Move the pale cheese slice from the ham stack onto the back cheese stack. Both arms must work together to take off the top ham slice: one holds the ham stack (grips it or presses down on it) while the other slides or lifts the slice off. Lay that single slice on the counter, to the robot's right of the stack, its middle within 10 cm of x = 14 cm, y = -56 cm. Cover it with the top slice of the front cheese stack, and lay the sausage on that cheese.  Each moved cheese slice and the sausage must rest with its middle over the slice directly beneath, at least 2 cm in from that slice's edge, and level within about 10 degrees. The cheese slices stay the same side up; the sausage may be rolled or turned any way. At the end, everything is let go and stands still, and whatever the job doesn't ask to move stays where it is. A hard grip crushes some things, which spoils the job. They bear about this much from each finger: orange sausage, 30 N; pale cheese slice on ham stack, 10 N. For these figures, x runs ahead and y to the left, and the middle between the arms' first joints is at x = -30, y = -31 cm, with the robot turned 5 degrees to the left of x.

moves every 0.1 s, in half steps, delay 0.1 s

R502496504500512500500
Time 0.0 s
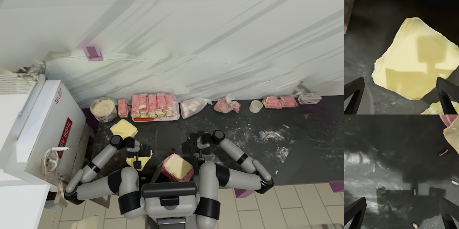C556 R537778362498600499400498498089e601721305 L449775358503600503400503494089e391721294

R506492506500522498500
R509486511498540498500e514442497
R509484511498550500500e516422497
R521476521500556496500
R519474523500558496500
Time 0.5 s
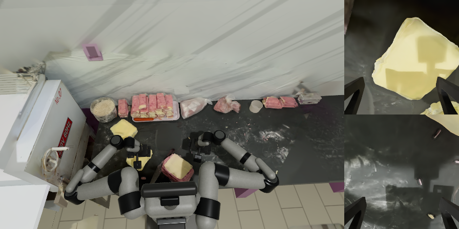C556 R539776366497600499404498529089e603713304 L449775358503600503400503494089e391721294

R515476519500560498500
R513476519500558498500e500448502
R511478515496558498500
R507476512492558498500
R503476510488556497500
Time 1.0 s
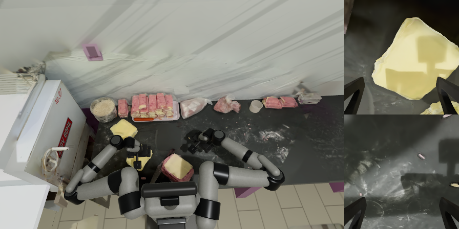C556 R543770371499600498434500575089e603703304 L449775358503600503400503494089e391721294

R494482498482556501500
R488486491478556505500e489508521
R489488487476554505500e487496525
R490484491474550505500
R487484489472550506500
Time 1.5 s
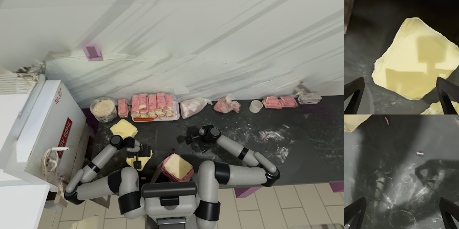C556 R542768370493598484473514595089e601705308 L449775358503600503400503494089e391721294

R477496475463548510500
R478498471461548512500e485494523
R479494477465546512500e487486521
R483492483470548508500
R481494483468548508500
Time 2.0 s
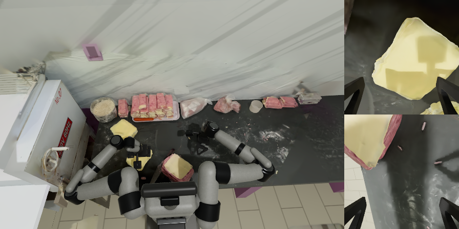C556 R537766364471587461516545588089e598707314 L449775358503600503400503494089e391721294

R479498477463548510500
R479498475463548510500e496512508
R478500471461548512500e498520502
R483502479466546508500
R485502479465546510500
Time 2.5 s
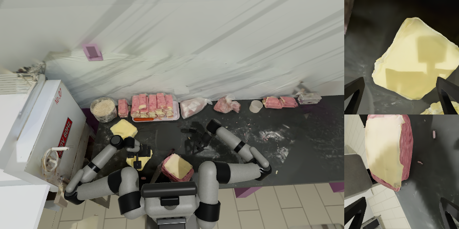C556 R532764360445570455543570557089e597710316 L449775358503600503400503494089e391721294

R487508475470536508500
R493504484476530505500
R504502494488518499500
R506504496496506498500
R506504498
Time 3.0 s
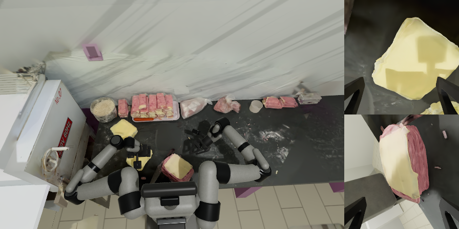C556 R529764356431558458549581532089e597713315 L449775358503600503400503494089e391721294

R504504498
R502504496
R504504496
R504504498
hold
hold
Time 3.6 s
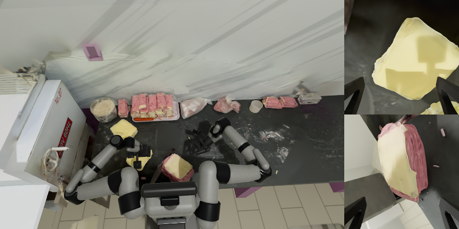C556 R529764356431559458549581532089e597712315 L449775358503600503400503494089e391721294

hold
R500508496496500508460
R501514490489498517460
R499522484483498527460
R503526482480498531466e496484504
R507526484480500531482e494488506
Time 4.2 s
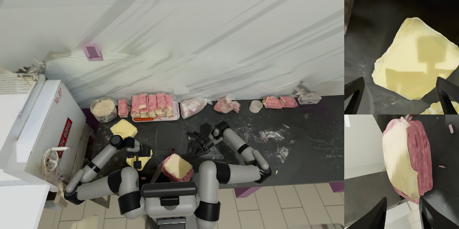C556 R529767354426548453540588526039e597713314 L449775358503600503400503494089e391721294

R509520490482500531494
R500518492484498531500
R491524483482498531500
R475520477489498521500
R469518474493498510500e492506506
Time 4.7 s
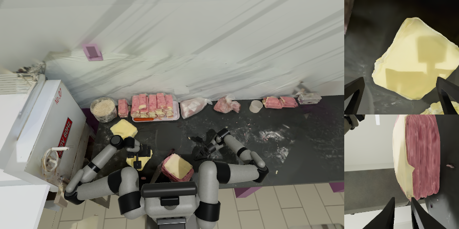C556 R531775350417518448515598510020e595716315 L449775358503600503400503494089e391721294

R469508480e496492508
R472498492
R480494501
R480498493
R481496489
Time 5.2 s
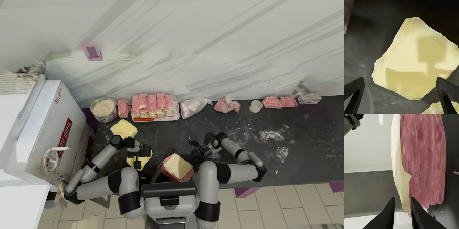C556 R525777346416514447512599507020e594717316 L449775358503600503400503494089e391721294

R481498487
R486500491500500500486
R494500496500500500486
R498496496498500500495
R498498496
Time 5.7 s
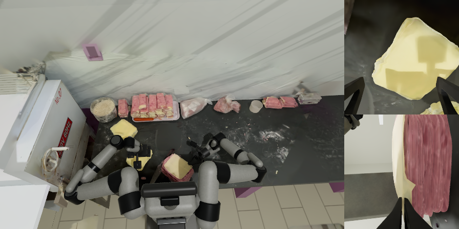C556 R522777345416514447511599509003e594718316 L449775358503600503400503494089e391721294

hold
hold
hold
hold
R500488500
R500476500
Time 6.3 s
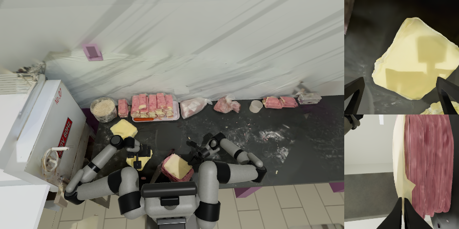C556 R522777345416514447511599508003e595717315 L449775358503600503400503494089e391721294

R502470502
R502468504
R502478506
R502490504e500484504
R500496504
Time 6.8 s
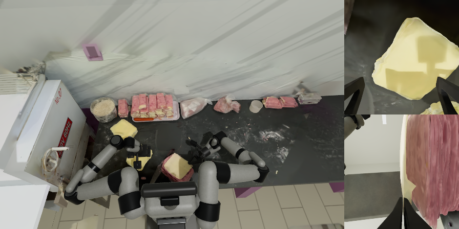C556 R522771344417513446511599507002e596714315 L449775358503600503400503494089e391721294

R500496506
R501500510
R500498508
R500498506
hold
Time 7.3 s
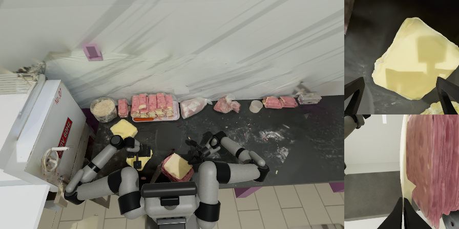C556 R522771344417513446512599507002e595713315 L449775358503600503400503494089e391721294

hold
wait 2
R499482512502504496500
R501464524504510492500
R483458557507520488500
R468462578505526488500
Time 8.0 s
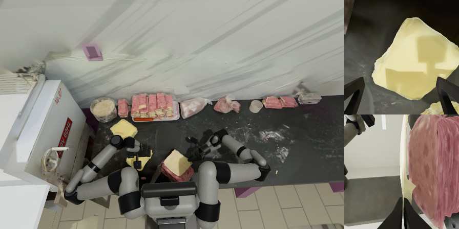C556 R521767349414518452515598509002e595711316 L449775358503600503400503494089e391721294

R441478593502528494500
R428492600500530496500
R416498600500530498500
R411496597502530500500
R401496587502528498500
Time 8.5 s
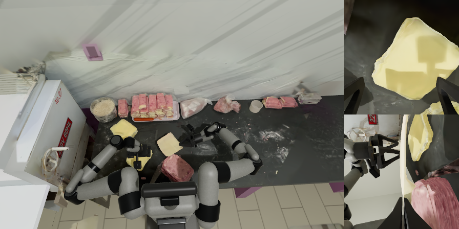C556 R506763373405523478523597505002e589714324 L449775358503600503400503494089e391721294

R392496576500526498500
R381498560500522498500
R377500549500522498500
R372500535500518498500
R370502527500516498500
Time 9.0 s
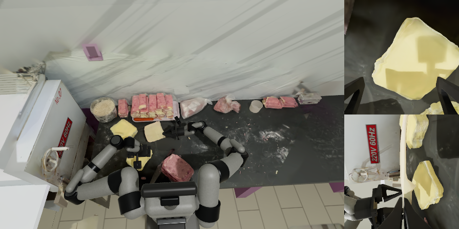C556 R479763392403526502526597500002e576718334 L449775358503600503400503494089e391721294

R367502519500514498500
R363502513498514498500
R363504511498514500500e411562519
R363506509498512500500e401564515
R376512505496512500500
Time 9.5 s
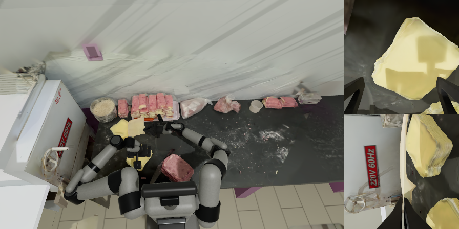C556 R448764399406528517528596496002e558727341 L449775358503600503400503494089e391721294

R386512504496508500500
R406516503
R424524500500502500500
R452524497e450518495
R474522495e470518492
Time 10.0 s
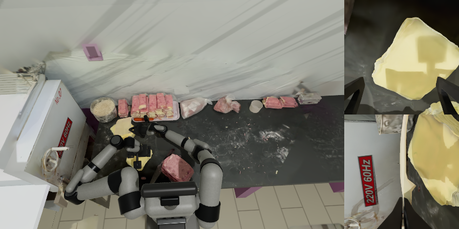C556 R426769402408530523530595494002e537732344 L449775358503600503400503494089e391721294

R490522495
R494522492
R493510490498496504513
R493502490498496504513
R492498492500498504508
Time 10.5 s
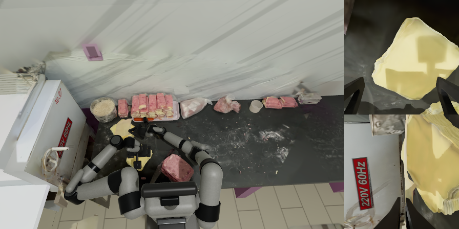C556 R424773402408531524530595493010e534735343 L449775358503600503400503494089e391721294

R494498494
R494498492
R494498492
R498500496
hold
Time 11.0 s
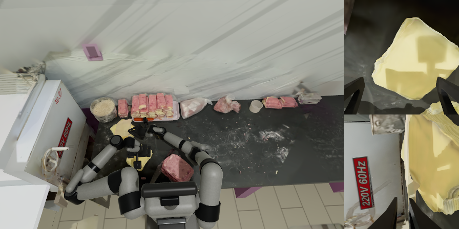C556 R424774402407530523529595493014e534735343 L449775358503600503400503494089e391721294

R500510498498498494500
R500522498497498488500
R500530498497498484500
R502530498497500482500
R502528498497500482500
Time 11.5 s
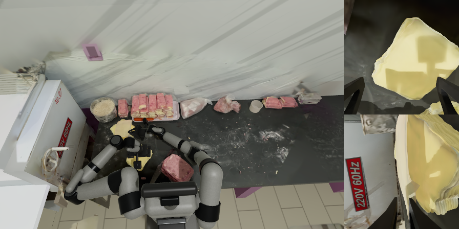C556 R424778401409535522534594491014e532734343 L449775358503600503400503494089e391721294

R500526498497500484500
R502516502499500490500
R502506500500498494500
hold
hold
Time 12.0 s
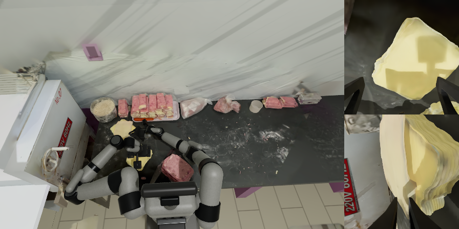C556 R424782401412542521541591489014e529733343 L449775358503600503400503494089e391721294

hold
hold
hold
hold
hold
hold
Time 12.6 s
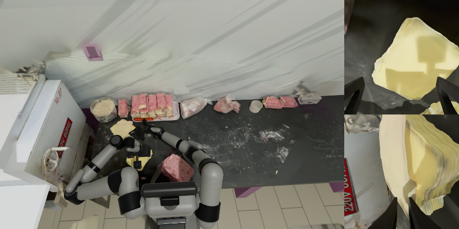C556 R424782401412543521542590489014e530733343 L449775358503600503400503494089e391721294

R512500497
R524500493
R534492494 Le494470506
R542488498 Le494460508
R546458498 L494496506
R548432497 L498496506
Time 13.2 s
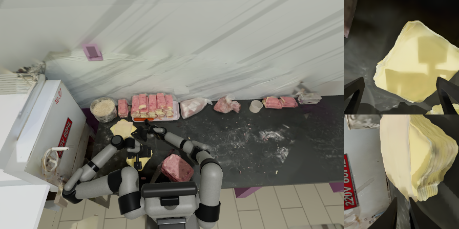C556 R429779398412544519543590490014e538733343 L450776358503600503400503495089e390717295

R575434492500494498487 L515488491e496458506
R601452483500486494487 L529472482e496442508
R629478479501480490500 L550442471
R638488475501476490500 L570428462502498498500
R636488471500476494500 L591444445501494490460e518358509
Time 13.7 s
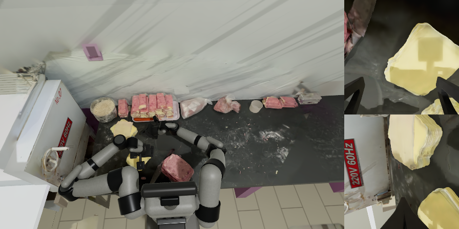C556 R450767392412548508547588496000e557725342 L458769353504600502400504493089e390708296

R632478471500476496500e581440476 L592446459511486489460e530348502
R626480463500474496500 L604456462515478483460e538376498
R623480457500474496500 L619472454515476475460e542402502
R615488442502472496500e558426469 L623480455515476473462e547418517
R612494432502470496500e552428465 L616484458515478475478
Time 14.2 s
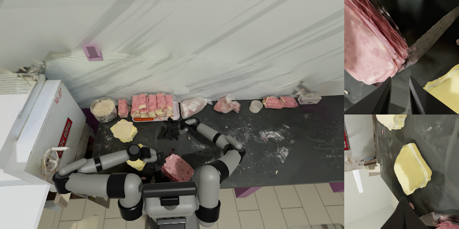C556 R479764383416552488552585507000e575715337 L480763340517598502404517480022e396685298

R603494419502468494500 L610486462515478475500
R591496413502468496500 L609492454511480475500e592426575
R580502400500468498500 L584492460509488480500
R578510398498468500500 L561494475511492487500
R563510415496476500500 L527500487506494492500
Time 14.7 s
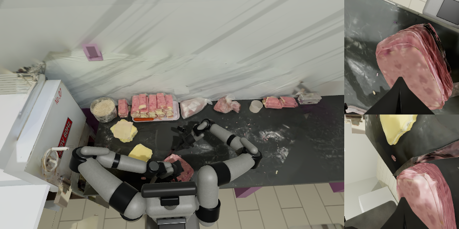C556 R503764362426557466551582526000e587703327 L508761328536592514415539464000e414670313

R543508438496484500500e526484467 L502504494
R520502467498492502500e511484483 L492502506
R507496486 L492502506e509482490
R498492500 L492500508e509482490
R496492500 L492502506
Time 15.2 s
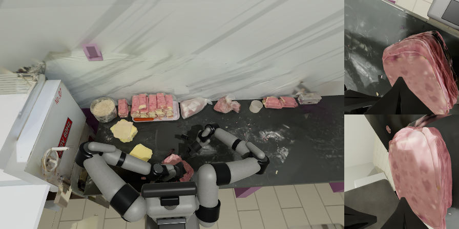C556 R513766349432558455549581532000e592702320 L512760326539591517417542463000e420667317

R496494500 L496500504
R496494500 L496500504
R496496500 L498500504
hold
hold
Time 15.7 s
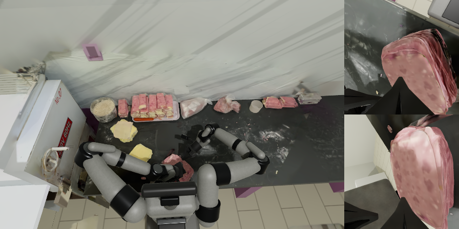C556 R513766348432557455548582532000e593701320 L511761327539590518418543463000e420666316

hold
hold
R488512493 L510516499
R477524487 L520532499
R467540476 L536554492
R459548472 L545566486
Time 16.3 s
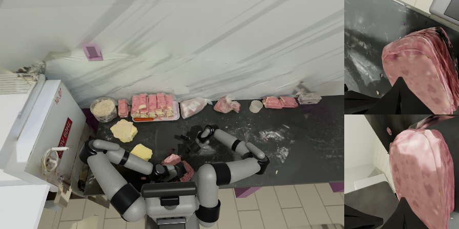C556 R511768348431558456548582532000e592702320 L513764328539590520418543463000e424669321

R467542474 L539556482e559554563
R479532483 L529540482e546536539
R492526494 L514528493
R496524496 L506524496
R500526496 L502522492
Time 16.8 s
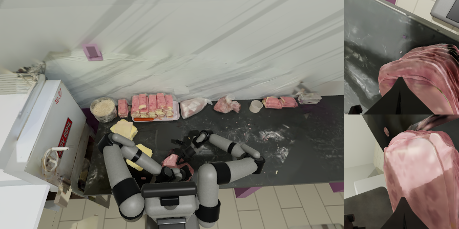C556 R505775344431557455547582532000e591707322 L520775327539590519418543463000e434679333

R498526496 L504520496
R504520504 L502512496
R507512512 L502504496
R513510517 L502504496
R515512517 L502504496
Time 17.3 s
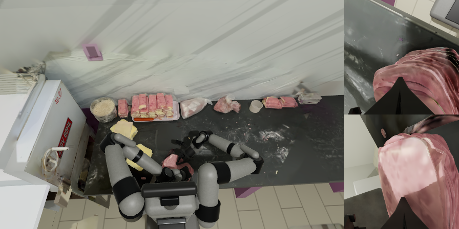C556 R505777346431557455546582533000e590709322 L520778327539590518418543463000e435681334

R515512513 L502504496e510496503
R515510513 L500504496e512492503
R517512515 L498504496
R517512515 L498504496
R515512513e494494508 L498504496
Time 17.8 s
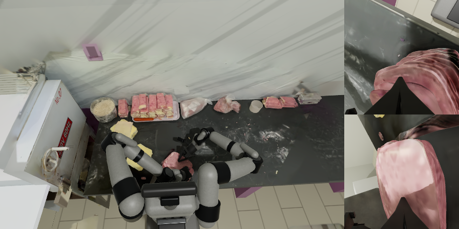C556 R507777350431557456546582533000e589710324 L520778327540590519418544463000e436681335

R515512513e493492510 L498504496
R514496509 L498504496
R510482505 L498504496
R514472503 L498504496
R524474503498500498500 L498504496
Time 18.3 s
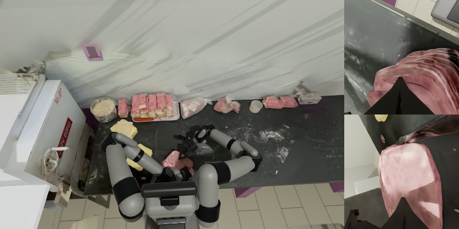C556 R508775353430556455546583532000e589707324 L520778327540590519418544463000e437681335

R549478515492502506500 L496504496e510490501
R571482526489504511500 L496504498e512488501
R571494522489506509500e513482487 L496504496
R560506509488506507500e507480490 L496504496
R530502506494502504500 L496504496
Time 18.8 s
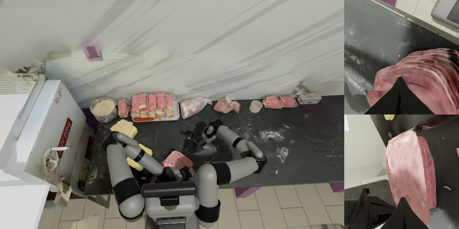C556 R521769357426548453540588526000e591704322 L520778327540590519418544463000e438679334

R511496511 L496504496
L496504496
L496504496
L496504496
L496504496
L496504496
L496504496
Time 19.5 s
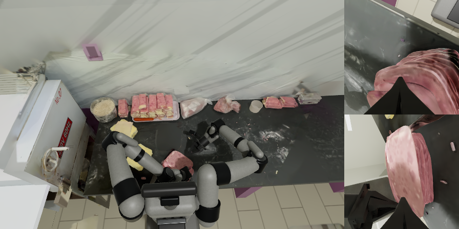C556 R523769358425546453539589525000e591703322 L520778327540590519418544463000e438679334

L496504496
L496504496
L496504496
L496504496
L496504496
R500508502496500508522 L496504496
R502516502491500516522 L496504496
R500526504485502523518 L496504496
R496530502482500529500 L496504496
R496530502482500529500 L496504496
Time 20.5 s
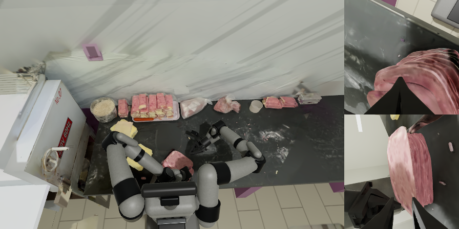C556 R525772359420534451529594518022e590706323 L520778327540590519418544463000e438679334

R494528502482498529500 L496504496
R482520493489498519500 L496504496
R471514482495498510500 L496504496
R467506478 L496504496
R467504480e498500500 L496504496
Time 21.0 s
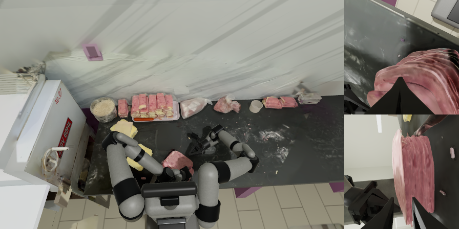C556 R523777359416516449514599509022e587714326 L520778327540590519418544463000e438679334

R471504480e498498500 L496504496
R473506483 L496504496
R480498495502500500479 L496504496
R492500498502500500479 L496504496
R498502500502500500491 L496504496
